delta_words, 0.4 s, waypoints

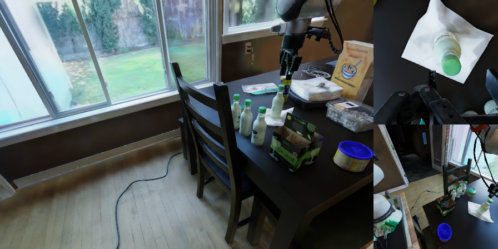R 406 281 773, 0 100 1, -2 1 -100, 56. Camera 494, -4 54 84, 100 8 0

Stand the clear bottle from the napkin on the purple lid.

R left 2 down 15 away 6 tipnear 1 open 1
